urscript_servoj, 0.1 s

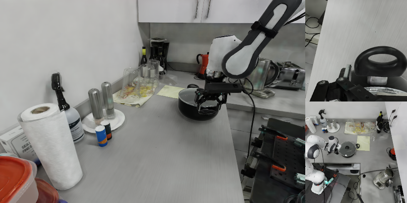R joints 7 8 -8 -149 -2 158 52, 437 -11 105, 0 -1 -100, 78 63 -1, 88. Camera 255 647 491, 56 -68 -47, -77 -64 1
servoj([0.1206, 0.1473, -0.1457, -2.6077, -0.0369, 2.7597, 0.9093])
rq_move(0)

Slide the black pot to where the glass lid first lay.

servoj([0.1106, 0.1766, -0.1315, -2.6038, -0.0012, 2.7865, 0.8834])
